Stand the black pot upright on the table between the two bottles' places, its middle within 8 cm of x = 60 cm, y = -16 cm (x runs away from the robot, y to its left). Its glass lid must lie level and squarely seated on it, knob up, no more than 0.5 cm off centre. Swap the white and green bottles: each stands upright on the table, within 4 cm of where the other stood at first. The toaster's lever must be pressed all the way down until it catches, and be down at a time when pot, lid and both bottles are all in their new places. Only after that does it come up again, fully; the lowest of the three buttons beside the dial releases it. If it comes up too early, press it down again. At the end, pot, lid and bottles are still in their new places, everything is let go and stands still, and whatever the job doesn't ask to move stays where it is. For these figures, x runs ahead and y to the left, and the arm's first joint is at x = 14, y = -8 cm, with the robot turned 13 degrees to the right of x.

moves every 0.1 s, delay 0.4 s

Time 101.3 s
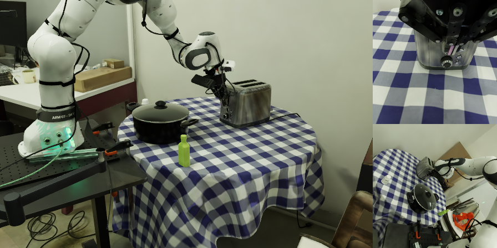C523 R546631615526595516446500584001e443504564

hold
R498490494500498499500
R496480489500497499500
R496479484501496498500
R495478480501496498500
R492478480501497498500
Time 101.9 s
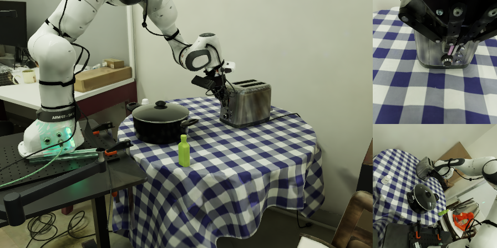C523 R546632615525595516446500584001e444505563

R489477483501497498500
R487477487501497498500
R486477489501497498500
R486477488501497498500
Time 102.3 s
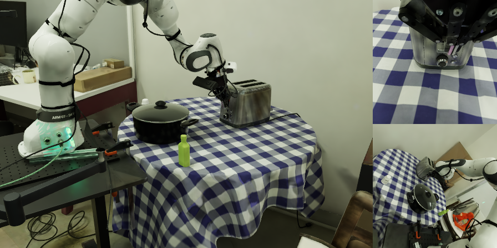C523 R547632612526595517443501582001e445505562

R487477489
R488478491
R488479494
R488479496
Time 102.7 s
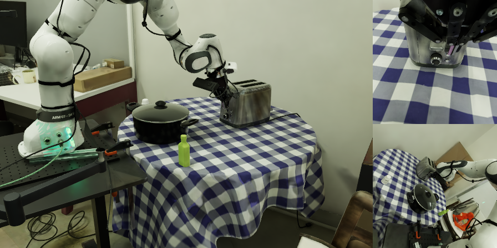C523 R547631609527594518441501581001e445503559

R488480497
R489480497
R490481497
R493484497
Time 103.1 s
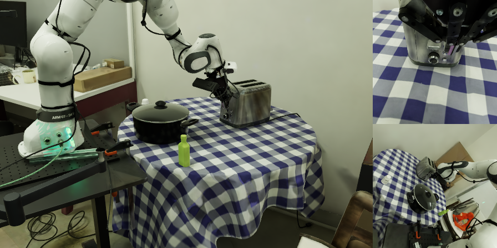C523 R547630607528594519440502580001e445502558

R495489498
R498495499
hold
R501503501
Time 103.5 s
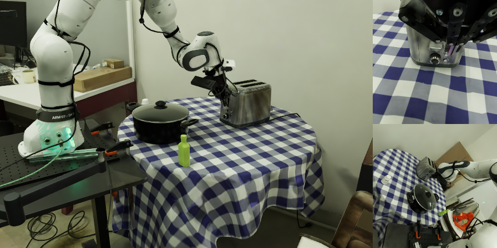C523 R545628607528594519440502580001e444500557

R502503501
R503503502
R503502502
R503502502
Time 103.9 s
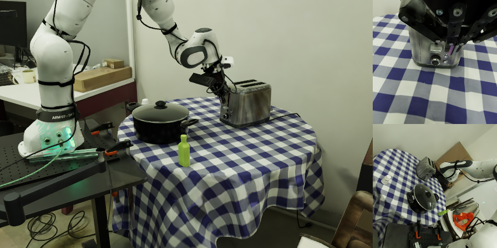C523 R544625606528594520440501580001e441497556

R503502502
R503502502
R503502502
R503502502
R503502502
R503501502
R503501501
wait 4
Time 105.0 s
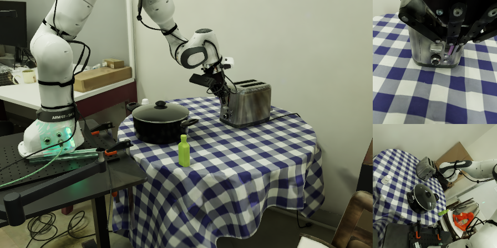C523 R544625607528594519440502580001e442498556

hold
R501512499500497497500
R503524499500494495500
R505537498500492492500
R505546498501490491500
R504536497501493493500
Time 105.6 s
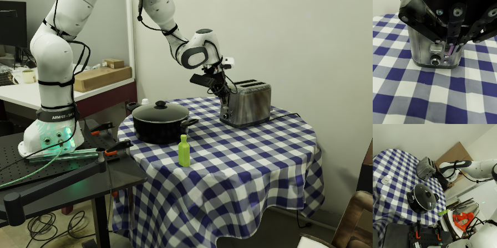C523 R544626607528594520439502580001e443499556

R506532499501494495500
R508525502501495496500
R509515505501496496500
R512513508501497497500
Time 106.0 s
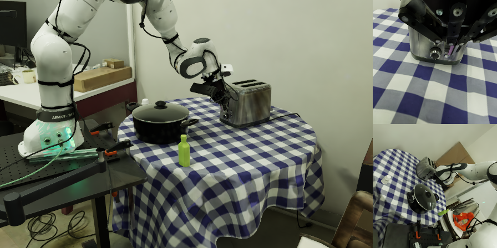C523 R545635607532592521434506575001e447503557

R513512509501498497500
R511509508501498497500
R512507508501498498500
R512504508
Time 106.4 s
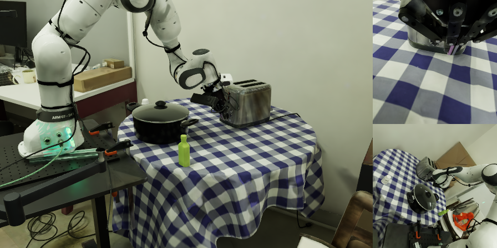C523 R546644606534591522432507573001e451510557

R510502507
R509500507
R508500507
R507500506
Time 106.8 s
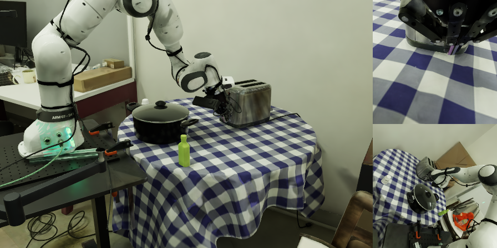C523 R549646608534591523431508572001e453513558

R507500506
R507501507
R507500506
R507500506
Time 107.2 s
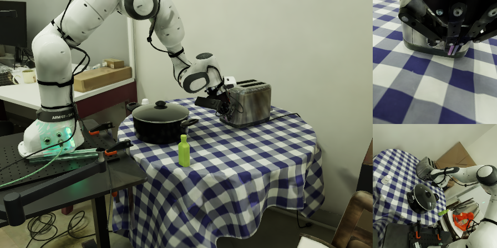C523 R551647609535590524431508572001e454515558

R507500506
R507500506
R507500506
R507499506
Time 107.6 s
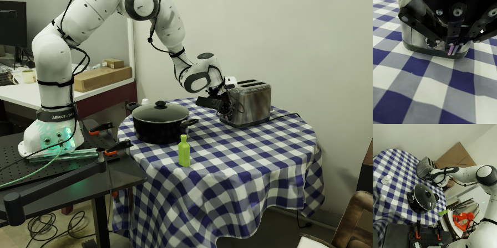C523 R552647610535591524431507572001e454516558

R507499506
R507499506
R507499506
R507499506
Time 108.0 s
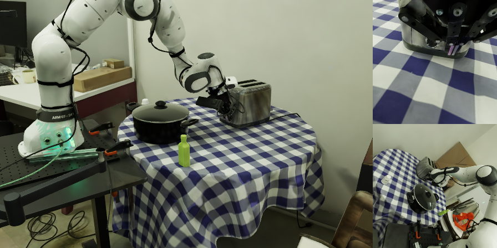C523 R552647610534591523431508572001e454516558

R507499506
R507499506
R507499506
R507499506
R497496500
R488492494
R479481488501501499500
R471470483500502501500
R466449480500505503500
R464431479500507505500
R467441481500507506540
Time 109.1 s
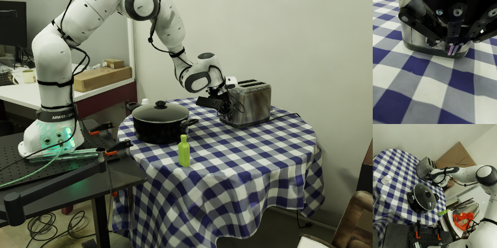C523 R552647609534591523431508572001e454515558

R466436483499508507540
R466434485498509509540
R468428489498510509540
R469422493499511510540
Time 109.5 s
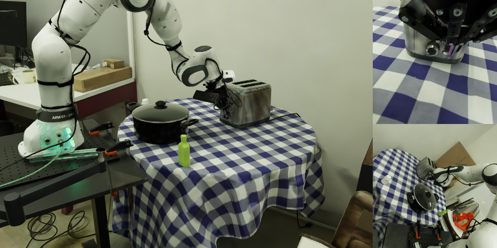C523 R549637607535591523433507574002e450507556

R471426494499510509540
R473434492499509508540
R478458490498507506537
R482479489498505504527
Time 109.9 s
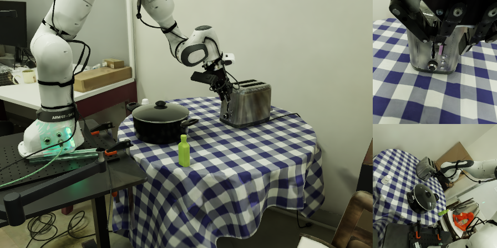C523 R546618606531593520438503578037e440495554

R486495489498503503518
R488502490498503502508
R488503490498502502500
R488503491499502502500
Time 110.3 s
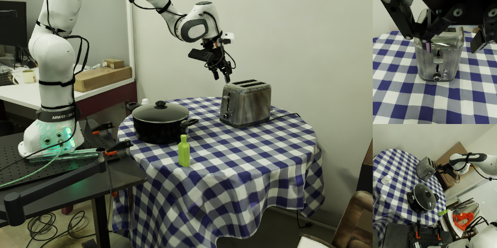C523 R542599607526595519443500582074e430486551

R489501492
R491498494
R494495496
R496495498
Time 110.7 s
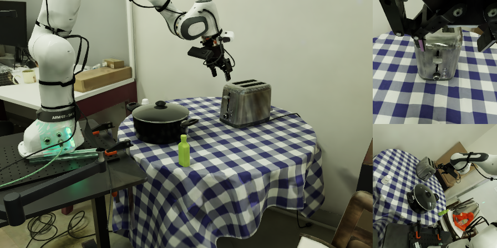C523 R541599606525595518444500583088e429485551

R498496500
hold
hold
R501502501
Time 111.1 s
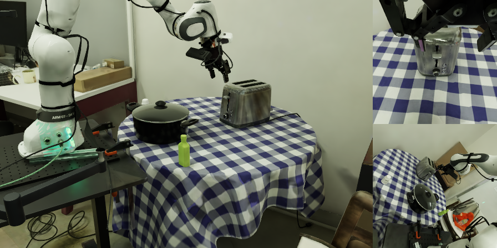C523 R539599605524595517445499584088e428485550

R501502501
R502502501
R502502501
R502501501
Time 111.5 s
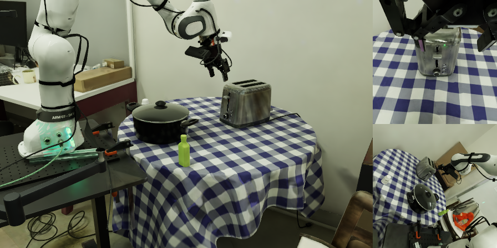C523 R538598605524595517445499584088e427484550

R502501501
R502501501
R502501501
R502501501
R502501501
R502501501
R502501501
R502501501
R502501501
R502500501
R502500501
R502499501
R502500501
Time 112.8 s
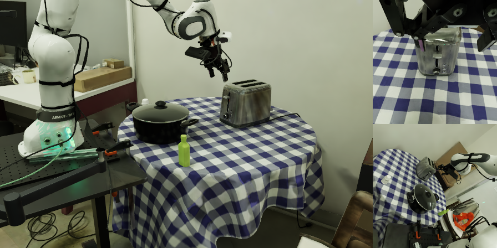C523 R538599605524596517445499584088e427484550

done
